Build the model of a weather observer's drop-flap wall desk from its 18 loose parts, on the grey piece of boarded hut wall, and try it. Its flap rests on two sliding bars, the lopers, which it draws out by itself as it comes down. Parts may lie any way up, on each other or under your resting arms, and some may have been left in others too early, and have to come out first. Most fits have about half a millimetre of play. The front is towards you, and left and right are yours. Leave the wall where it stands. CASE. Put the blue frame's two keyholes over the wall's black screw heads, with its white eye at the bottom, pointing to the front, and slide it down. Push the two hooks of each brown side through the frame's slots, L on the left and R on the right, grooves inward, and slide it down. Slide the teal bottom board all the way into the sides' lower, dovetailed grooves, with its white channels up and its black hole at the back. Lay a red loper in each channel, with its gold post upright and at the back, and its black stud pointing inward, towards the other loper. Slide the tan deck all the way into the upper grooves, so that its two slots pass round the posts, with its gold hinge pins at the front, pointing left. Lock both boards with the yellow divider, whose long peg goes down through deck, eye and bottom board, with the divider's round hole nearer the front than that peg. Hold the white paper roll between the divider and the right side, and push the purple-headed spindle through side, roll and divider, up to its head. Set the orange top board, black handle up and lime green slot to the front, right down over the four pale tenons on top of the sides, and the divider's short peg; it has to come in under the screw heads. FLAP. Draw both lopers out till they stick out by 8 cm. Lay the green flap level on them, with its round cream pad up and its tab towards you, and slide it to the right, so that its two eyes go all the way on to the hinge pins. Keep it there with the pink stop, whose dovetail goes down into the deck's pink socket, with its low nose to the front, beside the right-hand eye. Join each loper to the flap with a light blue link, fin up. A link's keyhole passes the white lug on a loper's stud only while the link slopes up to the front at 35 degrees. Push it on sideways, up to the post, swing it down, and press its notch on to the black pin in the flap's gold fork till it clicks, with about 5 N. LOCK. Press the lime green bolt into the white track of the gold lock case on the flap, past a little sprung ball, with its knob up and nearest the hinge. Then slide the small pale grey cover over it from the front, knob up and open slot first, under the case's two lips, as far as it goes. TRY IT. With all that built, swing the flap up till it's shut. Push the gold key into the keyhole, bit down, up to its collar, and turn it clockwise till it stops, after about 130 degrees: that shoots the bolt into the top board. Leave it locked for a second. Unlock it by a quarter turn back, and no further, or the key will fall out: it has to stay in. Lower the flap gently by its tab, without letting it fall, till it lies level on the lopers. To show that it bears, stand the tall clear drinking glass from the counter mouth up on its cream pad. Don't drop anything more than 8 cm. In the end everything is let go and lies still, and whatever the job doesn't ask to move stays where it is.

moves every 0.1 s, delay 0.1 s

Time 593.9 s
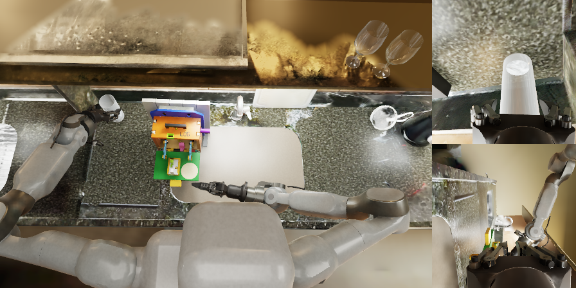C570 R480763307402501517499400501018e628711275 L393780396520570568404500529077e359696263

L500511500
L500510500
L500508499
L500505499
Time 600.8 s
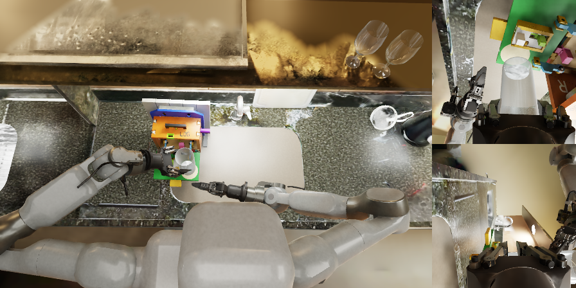C570 R480763307402501517499400501018e628711275 L480748325568571518476499597061e357694254

L501506498
L500506499
L500508499
L500509498
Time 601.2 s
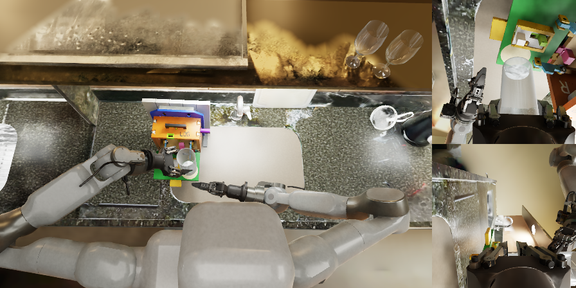C570 R480763307402501517499400501018e628711275 L481750325568571517477499597061e358694255

L499509498
L499507499
L499505499
L500504499
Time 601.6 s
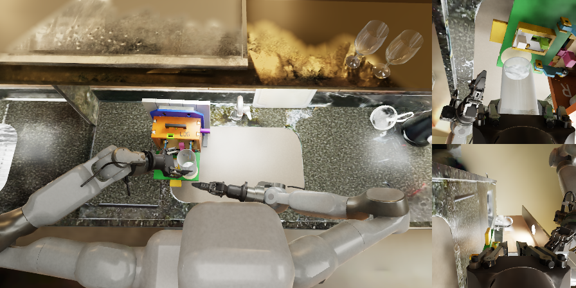C570 R480763307402501517499400501018e628711275 L481751325568571517477499597061e358695255

L500504498
L500504498
L500503498
L500502499
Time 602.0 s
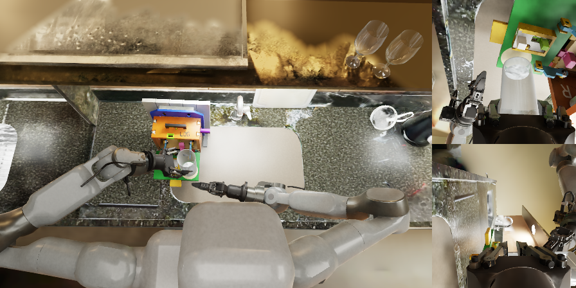C570 R480763307402501517499400501018e628711275 L481752325568571517477499597061e358695255

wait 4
R517504510501501500500e504494494
R557511531501504500500e513481477
R594516548500509499500e519472462
R588513544500510498500e516476464
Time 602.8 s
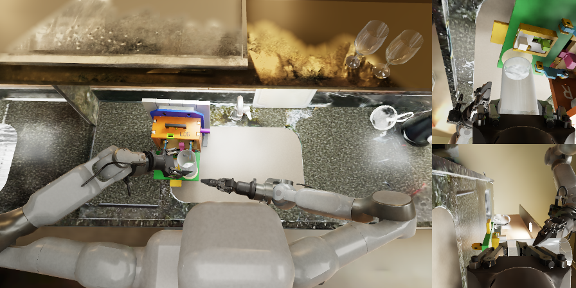C570 R493764313402499519501400501018e630707271 L481752324568571516477500597061e358695256

R546507523501506498500e507488481
R512502507
hold
hold
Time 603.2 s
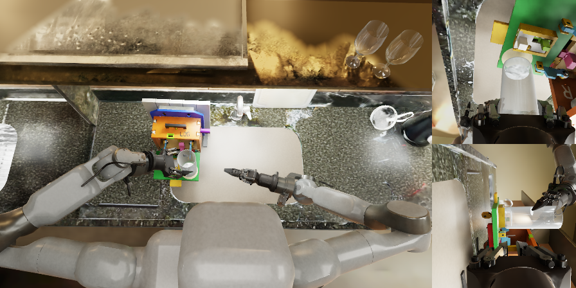C570 R510766322403501526500400501018e634702263 L481752324568571516477500597061e358695256

hold
L499502500
L499504500
L500505500500501500490
L500504500
L500504499
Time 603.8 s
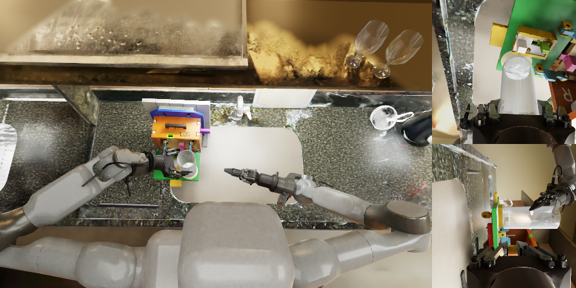C570 R510766322403501526500400501018e634702263 L480754325568572516477499597061e358695256

L500504499
L499505499500501499490
L499504500
L499503500
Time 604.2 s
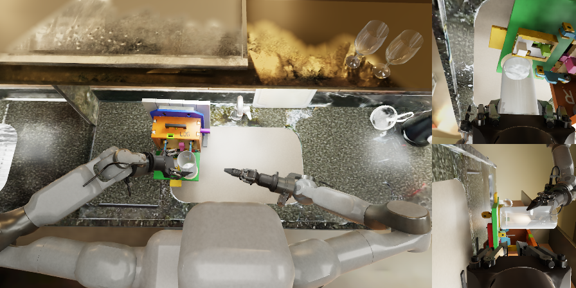C570 R510766322403501526500400501018e634702263 L480756324568571516479499598061e358695256

L500502500
hold
L500502499
hold
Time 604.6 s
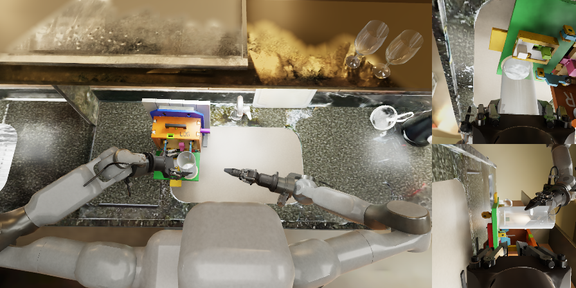C570 R510766322403501526500400501018e634702263 L480757324569571515479500598061e358695256

L500501500
L500501500
hold
L500501500
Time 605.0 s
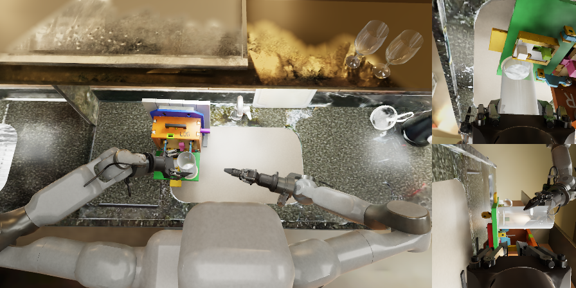C570 R510766322403501526500400501018e634702263 L480757324569571515479500598061e358695256

L500502500
hold
hold
hold
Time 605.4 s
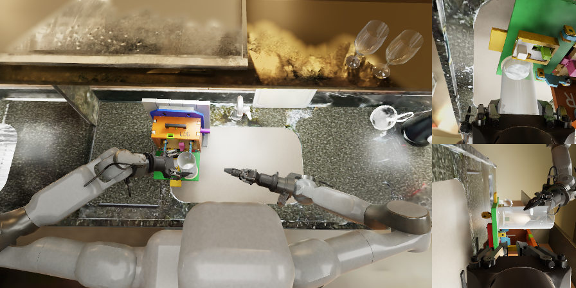C570 R510766322403501526500400501018e634702263 L480757324569571516479499598061e358695256

hold
L499501500500500500520
L499501500500500500520
L500500500500500500516
hold
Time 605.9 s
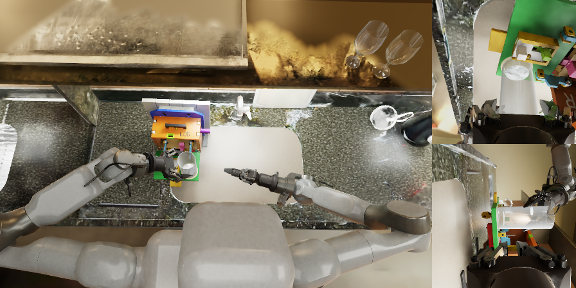C570 R510766322403501526500400501018e634702263 L480758324569571516479499598079e358695256

hold
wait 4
L496495499
L491491498
L485484498
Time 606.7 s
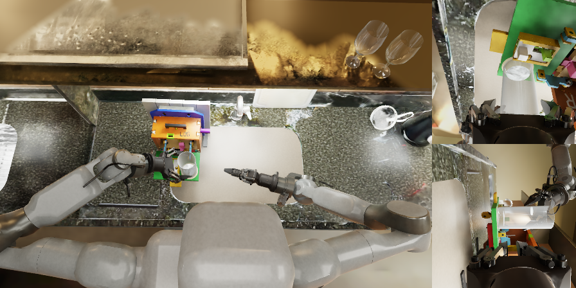C570 R510766322403501526500400501018e634702263 L479757324569571515479500598081e357695254

L482480497
L481478498
L480478498
L475480498
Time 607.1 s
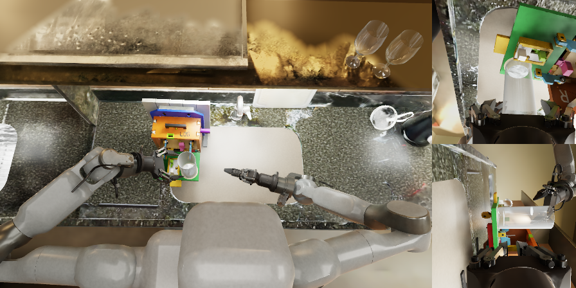C570 R510766322403501526500400501018e634702263 L472749322569571515479500598081e357694244

L472483499
L475486501
L486491502
L488492501
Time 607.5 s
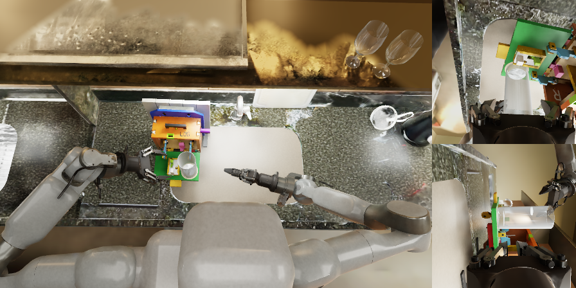C570 R510766322403501526500400501018e634702263 L462744320569571515479500598081e357695235

L487492500
L487492502
L490494501
L491495501
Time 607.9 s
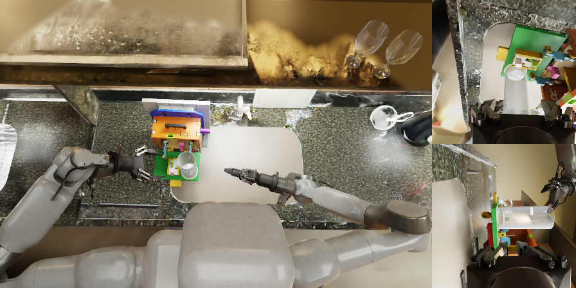C570 R510766322403501526500400501018e634702263 L458741320569571515479500598081e357695231

L493495501
L494495501
L495496501
L495497501
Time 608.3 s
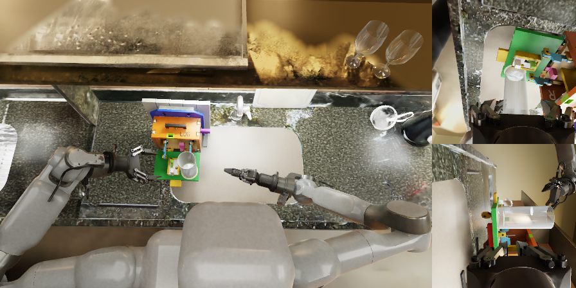C570 R510766322403501526500400501018e634702263 L455740320569571515479500598081e357695229

L495497501
L495496501
L496497501
L498498501
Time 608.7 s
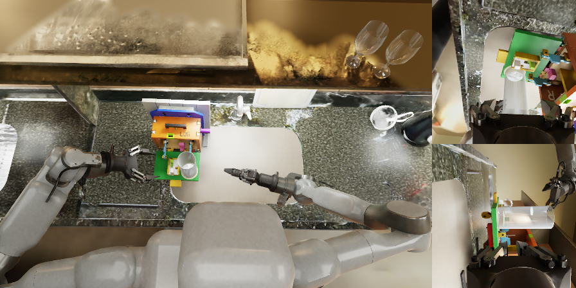C570 R510766322403501526500400501018e634702263 L454739319569571515479500598081e357696228

hold
hold
hold
hold
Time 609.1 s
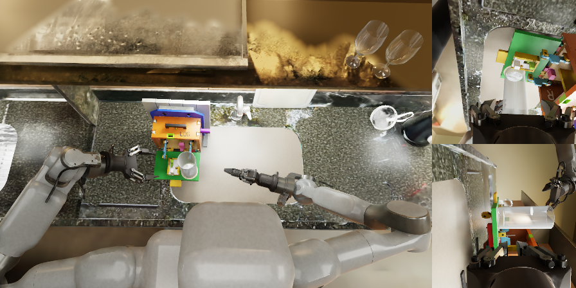C570 R510766322403501526500400501018e634702263 L453739320569571515479500598081e357696228

hold
hold
hold
hold
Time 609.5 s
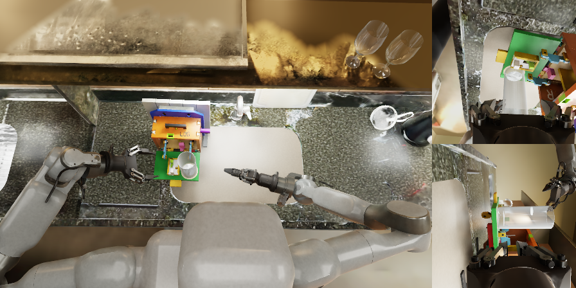C570 R510766322403501526500400501018e634702263 L453739320569571515479499598081e357696228

hold
hold
hold
hold
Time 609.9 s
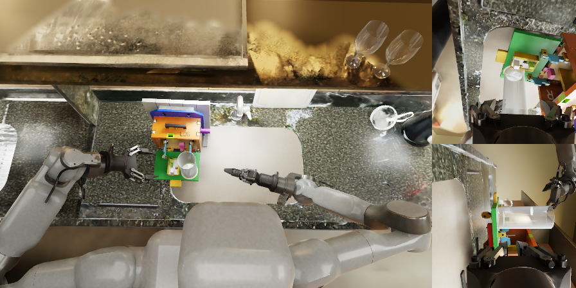C570 R510766322403501526500400501018e634702263 L453739320569571515479499598081e357696228

done
